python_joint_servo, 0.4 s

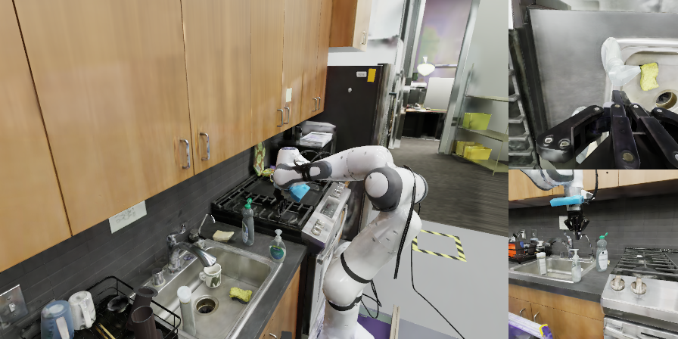R joints 0 -31 -33 -140 -14 117 -25, 353 -247 231, 10 1 -99, -3 100 1, 0. Camera -107 814 880, 46 -82 -34, -87 -49 0
arm.servo_j([-0.001, -0.542, -0.575, -2.436, -0.241, 2.051, -0.442])
arm.gripper.move(0.000)

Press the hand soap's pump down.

arm.servo_j([0.004, -0.479, -0.566, -2.465, -0.254, 2.074, -0.408])
